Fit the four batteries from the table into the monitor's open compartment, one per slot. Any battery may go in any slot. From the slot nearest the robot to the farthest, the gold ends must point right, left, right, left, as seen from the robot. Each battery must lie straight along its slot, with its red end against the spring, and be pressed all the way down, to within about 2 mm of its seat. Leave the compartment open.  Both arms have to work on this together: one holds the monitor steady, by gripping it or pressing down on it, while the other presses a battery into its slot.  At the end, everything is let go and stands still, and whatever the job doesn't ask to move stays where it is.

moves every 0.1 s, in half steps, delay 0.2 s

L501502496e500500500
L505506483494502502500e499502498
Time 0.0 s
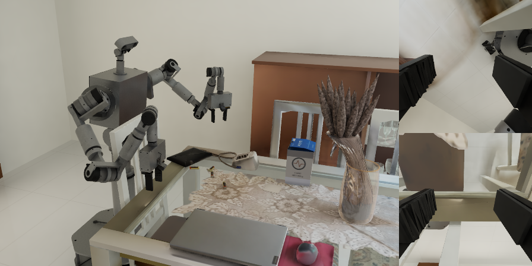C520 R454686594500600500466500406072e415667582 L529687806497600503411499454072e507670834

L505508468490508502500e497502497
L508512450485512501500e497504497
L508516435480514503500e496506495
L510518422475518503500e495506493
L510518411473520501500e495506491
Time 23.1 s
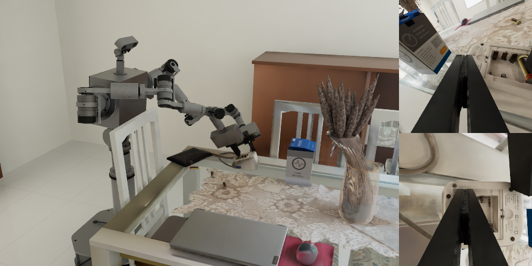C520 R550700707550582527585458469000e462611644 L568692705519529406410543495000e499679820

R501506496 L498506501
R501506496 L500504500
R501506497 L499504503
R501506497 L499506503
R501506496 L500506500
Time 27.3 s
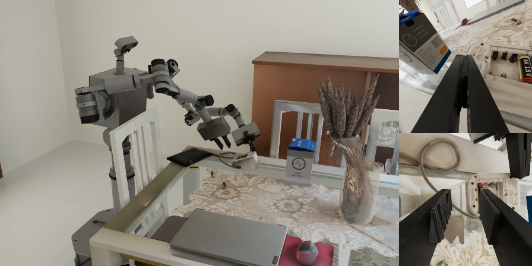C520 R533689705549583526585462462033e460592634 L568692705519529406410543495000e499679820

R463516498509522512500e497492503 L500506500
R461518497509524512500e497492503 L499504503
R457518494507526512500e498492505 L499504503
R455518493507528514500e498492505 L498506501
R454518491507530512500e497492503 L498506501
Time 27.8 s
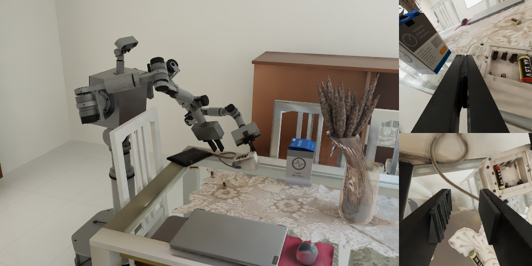C520 R523694704545587522577475442033e460591635 L568692705519529406410543495000e499679820

R455516487507532512500e497490503 L500504500
R455516487507532512500e497490503 L501504502
R456516484506532511500e497490503 L499504503
R454516485505532509500e498490505 L498504501
R457514482505532509500e498490505 L498506501
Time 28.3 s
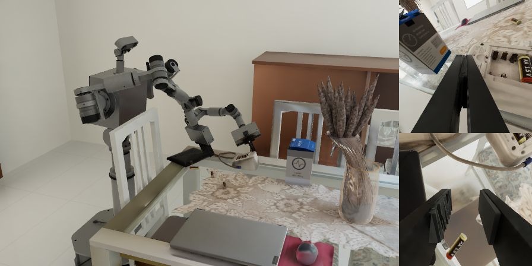C520 R511699701539591515558489419033e459588636 L568692705519529406410543495000e499679820

R459512481505532507500e497490503 L501506502
R461510480504532505500e497490503 L501506502
R463510479504530505500e497490503 L498504501
R465510481504528505500e497492503 L498504501
R470508481503526503500e497492503 L498506501
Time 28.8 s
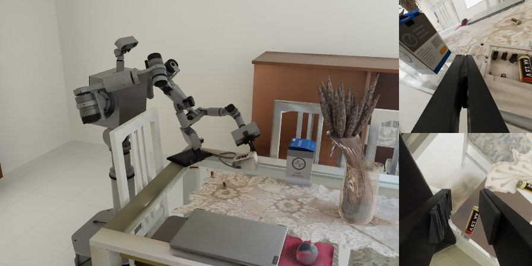C520 R499702696536593508531496405033e458586637 L568692705519529406410542495000e499679820

R474506482503522503500e497492503 L499506503
R477504483501520504500e497494503 L499504503
R480504486501518502500e499496503 L500504500
R484504491502514499500e499498503 L500506500
R489502493502510499500e498498501 L499506503
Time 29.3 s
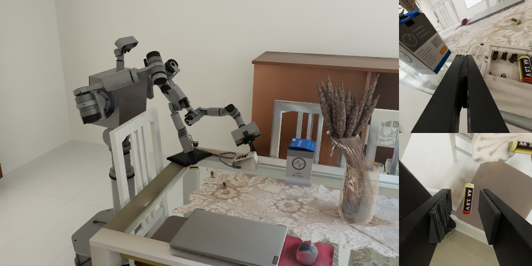C520 R491704690534594502506500400033e457584638 L568692705519529406410543495000e498679820

R494500496e498498501 L498504501
Re500498500 L498506501
L499506503
L501504502
L500504500
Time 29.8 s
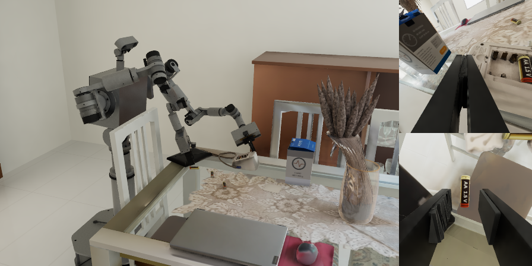C520 R490705689534594501502500400033e457584638 L568692705519529406410543495000e499679820

L498506501
L499506503
L499504503
L498504501
L500506500
R504510501500504500491 L501506502
R507522502500508500491 L499504503
R506526500 L498504501
R506522500 L500504500
R508520499 L501506502
R506518500 L498506501
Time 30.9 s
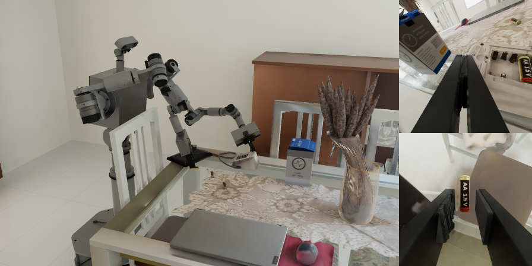C520 R491708689534594500499500400025e458587640 L568692705519529406410543495000e499679820

R502512499 L498504501
R502508499 L499504503
R502506499 L499504503
L500506500
R500502500500500500484 L500506500
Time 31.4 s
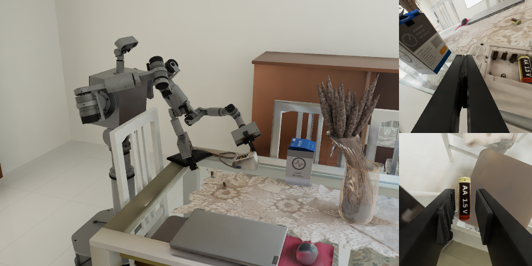C520 R492712689534594500499500400025e459590640 L568692705519529406410543495000e499679820

R500500500500500500484 L499504503
R500500500500500500495 L498504501
R500500500500500500495 L498506501
L499506503
R500488500500500500504 L501504502
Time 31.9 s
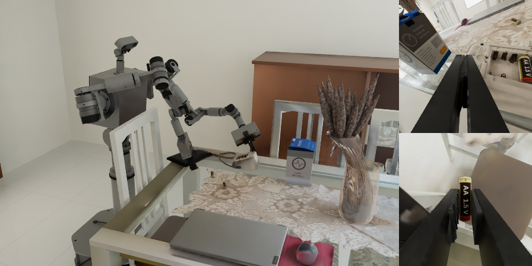C520 R492712689534594500499500400014e459590640 L568692705519529406410543495000e499679820

R500476500 L500504500
R536454506495484498500 L498506501
R571438513492468496500 L499506503
R584432514492468495500 L499504503
R581434513492468495500 L498504501
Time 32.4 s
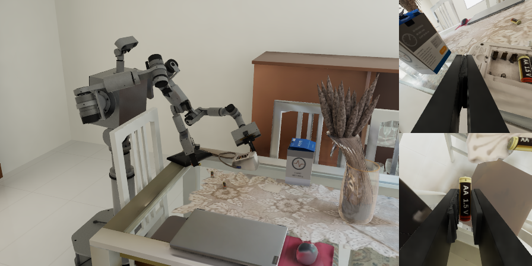C520 R497705690535594500509497400014e458587639 L568692705519529406410542495000e499679820

R580434516492468495500 L500506500
R579434514491468493500 L501506502
R578434514489468493500 L499504503
R578436514489468493500 L498504501
R564448513491468493500 L498506501
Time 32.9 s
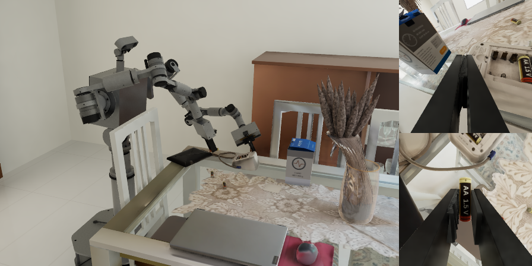C520 R519688694540592503540486409014e458586636 L568692705519529406410543495000e499679820

R548460510489468493500 L500506500
R525480506495484498500 L501504502
R505496502 L499504503
L498506501
L498506501
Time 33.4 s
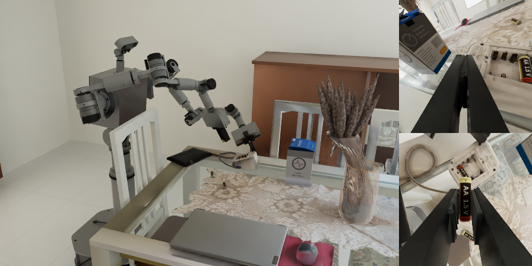C520 R532677696543590506558477422014e458588638 L568692705519529406410543495000e499679820

L501504502
L501504502
L498504501
L498506501
R503502501497496499500e501502502 L499506503
R510510505497490499500e503510503 L501504502
R519522506497484497500e506518504 L500506500
R526534508494476496500e508526505 L498506501
R531540508494470494500e509534507 L499504503
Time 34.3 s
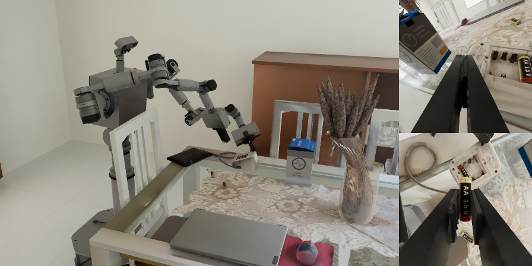C520 R534678697544590507562476426014e459589638 L568692705519529406410543495000e499679820

R533544509493468492500e509538507 L498504501
R536548506490466491500e508542510 L498506501
R536548504490466489500e508544510 L499506503
R535544502490470489500e505542509 L501504502
R530540500490472489500e503540509 L500504500
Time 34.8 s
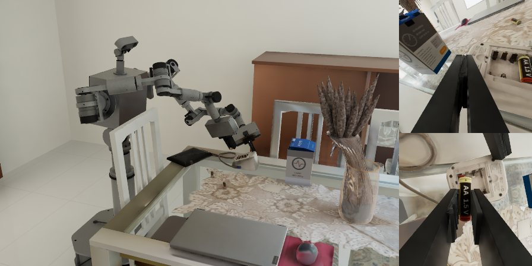C520 R543689699548587515579465450014e461598640 L568692705519529406410543495000e499679820

R523534500490476491500e503532508 L498504501
R518526498491482493500e502526506 L499506503
R511516500496490495500e501516504 L499506503
R503506501e501506502 L500504500
L500504500
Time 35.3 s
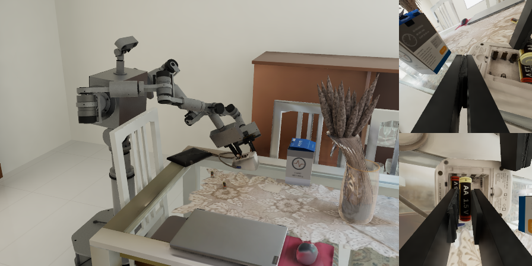C520 R550698700552584518584454472014e462607642 L568692705519529406410543495000e499679820

L499506503
L498506501
L500504500
L501504502
L499506503
L498506501
L499504503
R503502501 L499504503
R503502501 L500506500
R501502504500502500500 L500504500
L498504501
R501504502 L499504503
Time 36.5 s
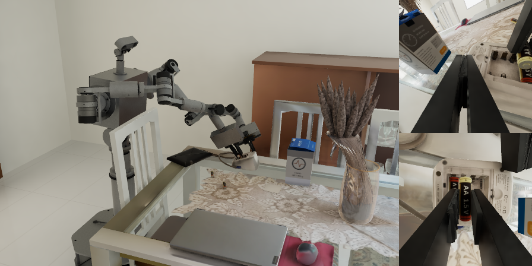C520 R550698700552583518584454472014e462607642 L568692705519529406410543495000e499679820

R503504501 L501506502
R501504502 L500506500
R501504502 L498504501
R503504501 L499504503
R503504503 L499506503
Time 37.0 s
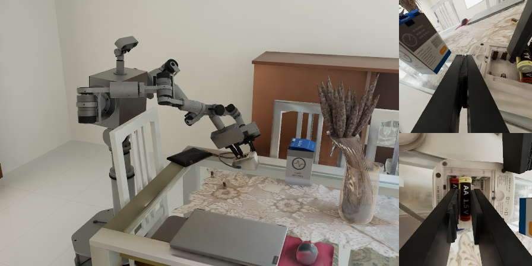C520 R551699700552583518584454471014e462609643 L568692705519529406410542495000e499679820

R501504504 L500506500
L500504500
R501502502 L498504501
L499506503
L499506503
